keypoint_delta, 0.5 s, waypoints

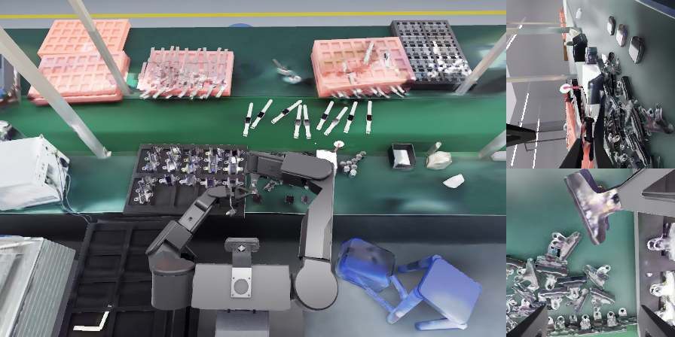R -2 1171 587, 3 100 5, -98 2 18, 61. L -43 1226 524, 97 17 14, -17 98 -4, 8. Camera 1352, -2 88 47, 100 2 0

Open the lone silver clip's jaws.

R497510499476501446515498538 L426491494500493504497508503
